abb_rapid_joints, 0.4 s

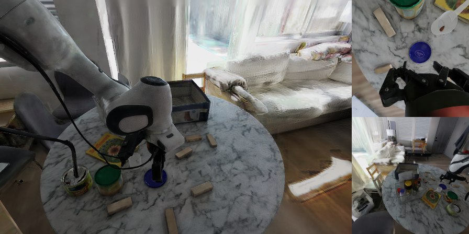R joints -14 25 -10 -122 6 146 30, 518 -241 50, -2 -1 -100, 86 52 -2, 89. Camera 219 -513 566, 67 47 -57, 57 -82 1
MoveAbsJ [-14.0,25.3,-10.4,-121.9,5.8,146.4,30.5], vmax, fine, tool0;
g_MoveTo 88.6;

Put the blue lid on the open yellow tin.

MoveAbsJ [-14.8,27.8,-9.5,-120.5,7.2,148.4,30.1], vmax, fine, tool0;
